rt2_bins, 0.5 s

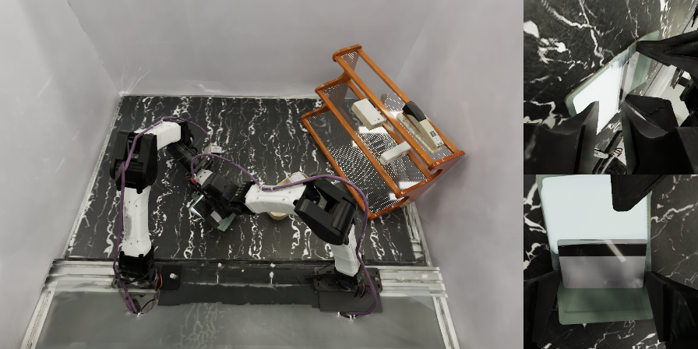R 219 98 24, 35 47 -81, 80 -60 -1, 91. L 284 149 31, -41 -67 -62, -30 -54 79, 22. Camera -179 -40 931, 51 0 -86, 1 -100 1

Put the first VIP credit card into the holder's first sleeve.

0 128 128 128 128 128 128 1 128 129 126 131 124 126 195
